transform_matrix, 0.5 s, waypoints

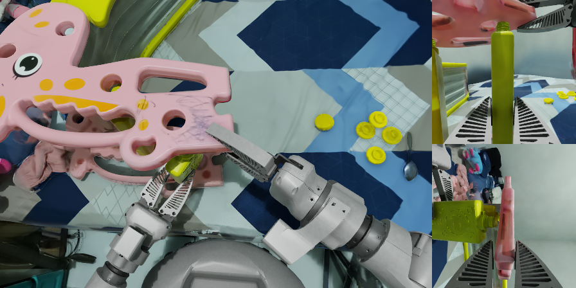R 533 35 369, 54 83 -10, 7 7 99, 43. L 511 121 191, 89 -46 2, -46 -88 -13, 43. Camera 396 16 791, 29 5 -96, 7 -100 -3
right matrix: -0.836 0.071 0.544 0.533 0.548 0.075 0.833 0.035 0.018 0.995 -0.101 0.369; gripper: 0.043
left matrix: -0.079 -0.456 0.887 0.511 -0.107 -0.880 -0.462 0.121 0.991 -0.131 0.021 0.191; gripper: 0.043

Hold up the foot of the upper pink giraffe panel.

right matrix: -0.836 0.071 0.544 0.533 0.549 0.077 0.833 0.035 0.017 0.995 -0.103 0.369; gripper: 0.000
left matrix: -0.002 -0.458 0.889 0.523 -0.091 -0.885 -0.456 0.126 0.996 -0.082 -0.040 0.189; gripper: 0.000
